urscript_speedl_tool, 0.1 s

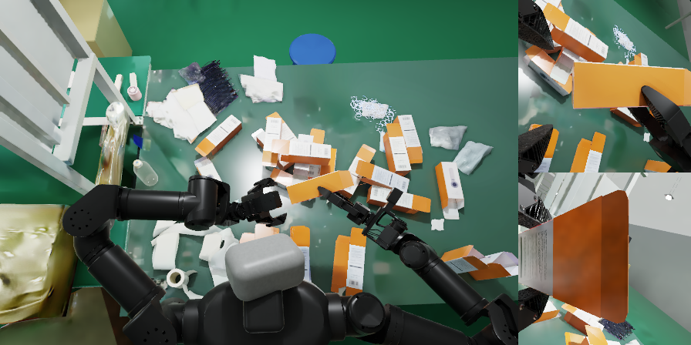R 191 968 362, -78 4 62, 32 88 36, 65. L 69 1002 337, 64 66 39, 29 27 -92, 92. Camera 1362, -1 92 40, 100 1 0

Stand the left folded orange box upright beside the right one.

speedl(in_tool([-0.006, 0.003, 0.001, 0.00, 0.00, 0.00]), a=5) # right
rq_move(186) # right
speedl(in_tool([-0.002, 0.001, 0.003, 0.00, 0.00, 0.00]), a=5) # left
rq_move(1) # left
